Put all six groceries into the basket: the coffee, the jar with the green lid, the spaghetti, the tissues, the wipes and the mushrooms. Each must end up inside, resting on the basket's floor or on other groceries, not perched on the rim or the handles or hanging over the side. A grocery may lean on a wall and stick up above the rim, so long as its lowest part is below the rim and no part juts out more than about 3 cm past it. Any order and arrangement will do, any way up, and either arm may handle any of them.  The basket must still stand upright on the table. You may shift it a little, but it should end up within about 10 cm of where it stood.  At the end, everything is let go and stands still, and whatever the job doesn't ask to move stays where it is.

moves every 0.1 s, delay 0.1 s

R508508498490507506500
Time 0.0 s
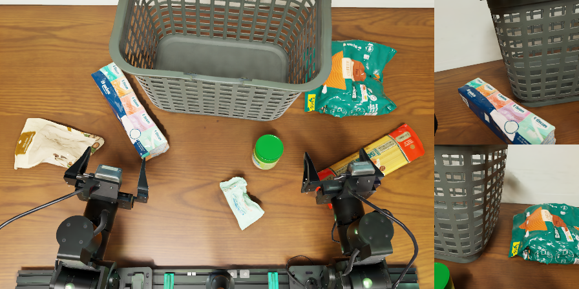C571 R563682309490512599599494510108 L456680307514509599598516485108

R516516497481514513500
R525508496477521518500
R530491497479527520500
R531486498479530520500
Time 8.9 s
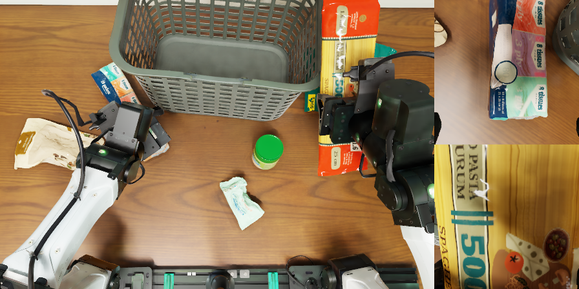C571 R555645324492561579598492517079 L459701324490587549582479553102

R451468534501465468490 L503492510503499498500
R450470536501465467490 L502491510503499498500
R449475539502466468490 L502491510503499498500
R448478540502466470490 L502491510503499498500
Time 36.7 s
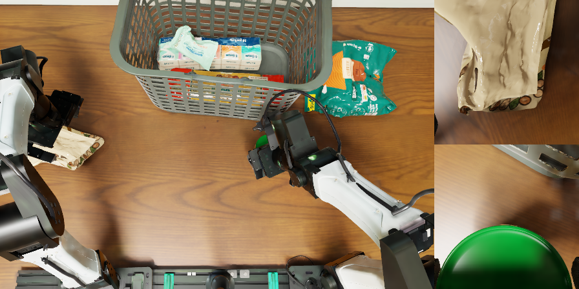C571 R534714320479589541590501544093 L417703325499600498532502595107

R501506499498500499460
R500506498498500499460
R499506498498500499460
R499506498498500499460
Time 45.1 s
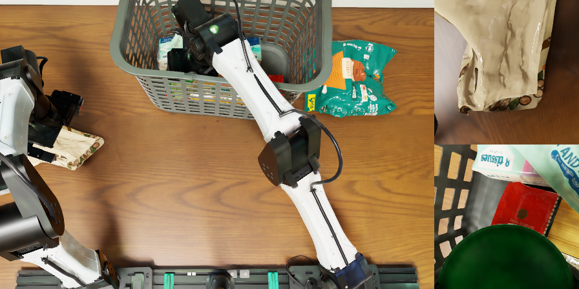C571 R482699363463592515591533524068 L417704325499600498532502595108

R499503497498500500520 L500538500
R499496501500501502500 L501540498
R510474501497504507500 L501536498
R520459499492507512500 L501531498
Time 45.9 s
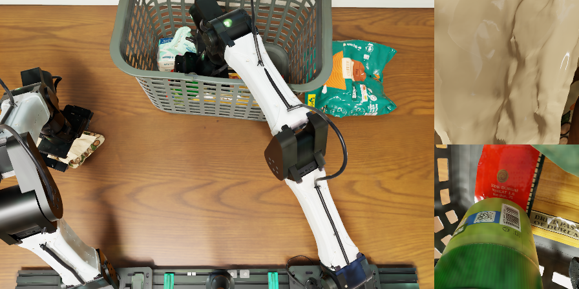C571 R489698357456589495589545508090 L417723326499600498532502595108

R563401512515511507500 L501512499
R564403512522510502500 L501508500
R564402505528509498509 L501505500
R566403501531508495509 L500504500
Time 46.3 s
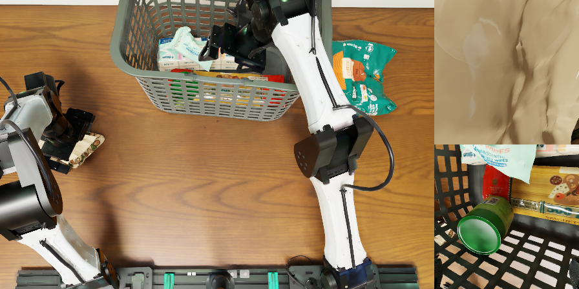C571 R506675360449586506586551500092 L417727325499600498532503595108

R569406497532510492512 L500504500500499500460
R572411495533511491508 L500503500500499500460
R574418492532512493505 L500503500500499500460
R576422487531513494500 L500503500500500500460
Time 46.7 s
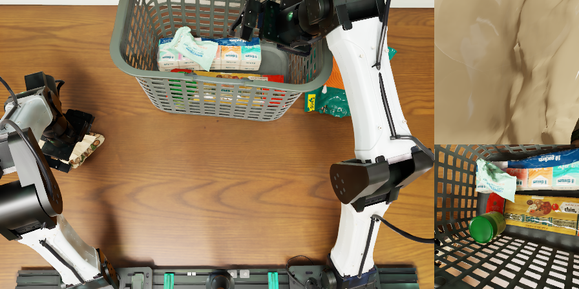C571 R523650358453582534588547507106 L417727325499600498532502595101

R579443481524514499500 L500503499500500499460
R579462476518515503500 L500503499
R579492474510516509500 L501494499
R575511474506516513500 L501485499
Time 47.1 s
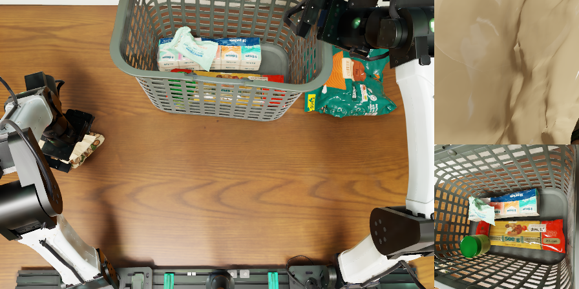C571 R544638354459573555588547505107 L417727325499600498531502595101

R561520477503513514500 L501469500
R547518480503510513500 L500453502
R525501486505505509500 L498457508504500501490
R512487489506503504500 L495464517509500503490
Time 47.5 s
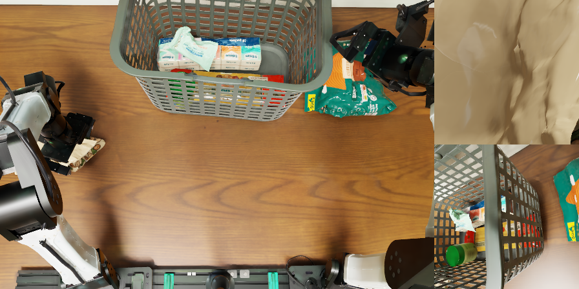C571 R567651349458568561580559489107 L418723322502600491531508595101

R505477493508501501500 L495472516509500503490
R506476494509502499500 L495476512507500502490
R508478494508503498500 L495476512507500502490
R509479494507503498500 L496476512507500502490
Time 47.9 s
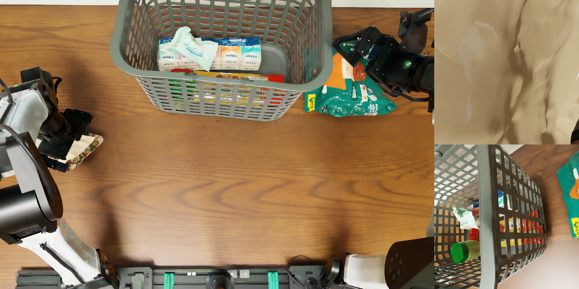C571 R567651348455565561577563490107 L418721323501600493531507595101

R507482495506503498500 L497479511506501502490
R505490499504502499500 L498487506504501501490
R503496501 L499496502
R502501500
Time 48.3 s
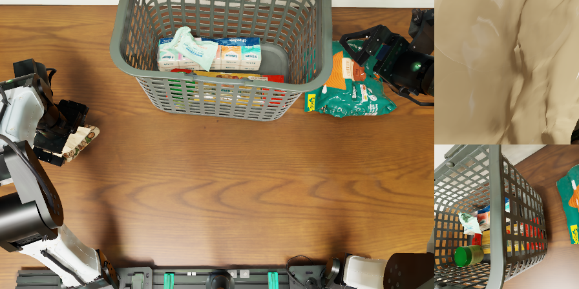C571 R569646346457562566578562492107 L417715326499600499531501595101

hold
hold
R509507501503501505500 L513483500504509497490
R517512502506501511500 L527465500509517495490
R531532495504504517500 L531439504517521496490
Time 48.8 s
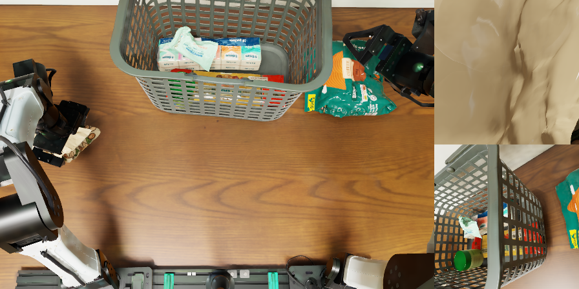C571 R572647347458559569577564493107 L418713325501600499534500594101

R537546488501506522500 L533424508523523497490
R542560483498507526500 L531420509525522498490
R542564483498507528500 L530420511526522499490
R542565483499507529500 L532422511525523499490
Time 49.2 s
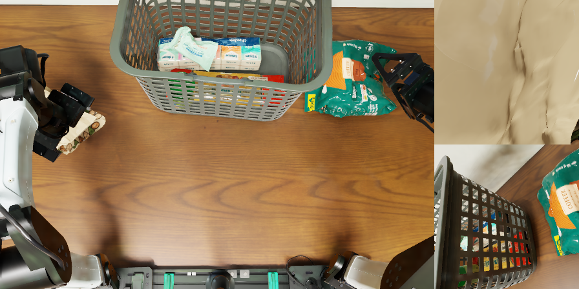C571 R589662345457547577562577487107 L428687326505597522552479582101

R541569482498508530500 L533423512524523500490
R539568479497509531500 L535429517521523502490
R538567477497509531500 L538435520518523504490
R536565478497509529500 L545445527513524508490
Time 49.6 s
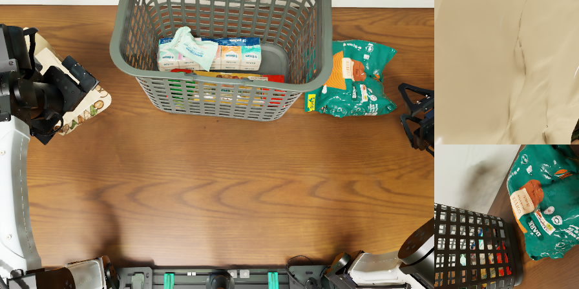C571 R608685339459535584539590481107 L438660330510589545569461561101

R534563479497509527500 L550453533510525511490
R516547494498504521500 L558467544507525511490
R500534509498499515500 L561476549505525510490
R490518512499497510500 L568488552505526505490
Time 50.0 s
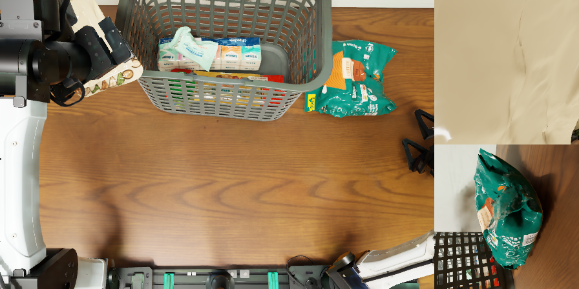C571 R621702334463529589517596476107 L455641338518583554584459535101

R489510508499496507500 L574496554506528500490
R492505505499497505500 L576514549503528495490
R493505503499497504500 L578528545501529492490
R493506503499497503500 L576545535497530490490
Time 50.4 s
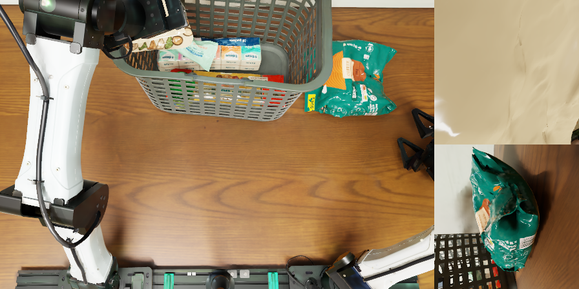C571 R621705336461527588512596476107 L482637356534578552591458504101

R493506504499497503500 L574553529496531489490
R495504504500497502500 L569563516492531491490
R498501503 L565570507490531493490
R501498502 L556578503490528498490
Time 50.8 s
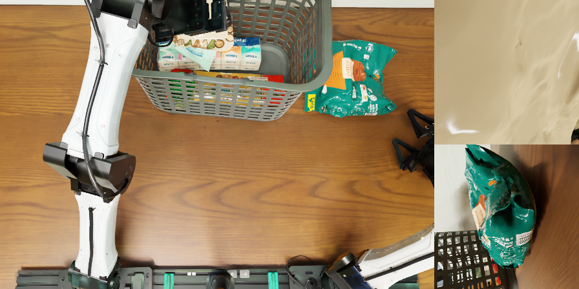C571 R619707336459526587509596475107 L503653365553577535585450482101

R501498502 L548585500491524502490
L536591500494517514490
L527596501497511524490
L517593500500506532490
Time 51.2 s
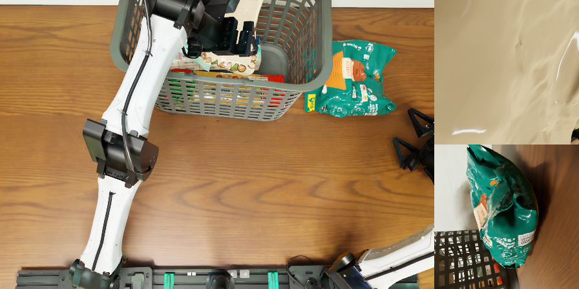C571 R619707337458526587509597476107 L518676365554582516582452468101

L509584500503502536490
L498562502507500534490
L490546506509498531490
L484534508508497525490
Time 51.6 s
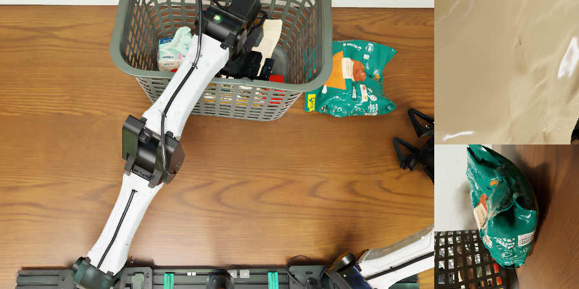C571 R619707337458526587510597476107 L524698362528595515590479462101

L482533509505496521490
L485531507502496515490
L489529505500497511490
L494524502499498507490
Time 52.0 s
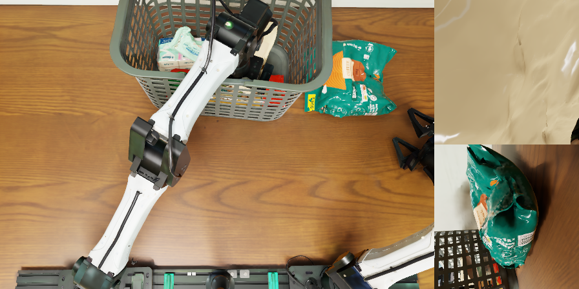C571 R619707337458526587510597476107 L520702364512597522593497463101

L497523500498498506490
L498523499497499505490
L499522499497499504490
L500518499498499503490
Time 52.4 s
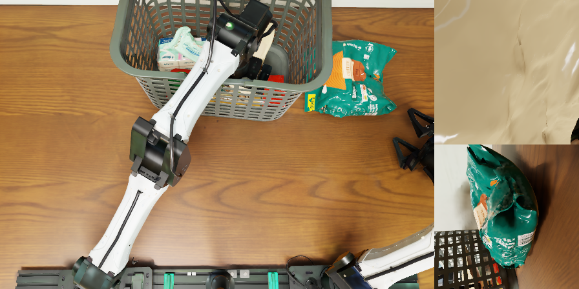C571 R619707337458526587510597476107 L519704364509597522593500464101

L500508500
L500502500
hold
hold
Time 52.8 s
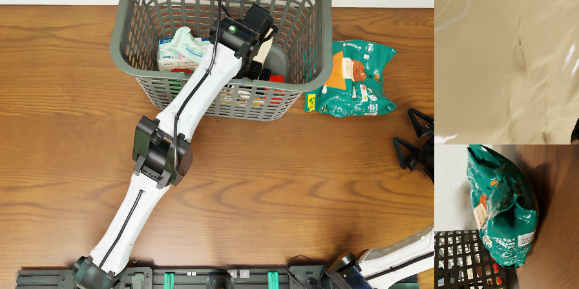C571 R619707337458526587510597476107 L519707364506598521593502464101

hold
hold
hold
hold
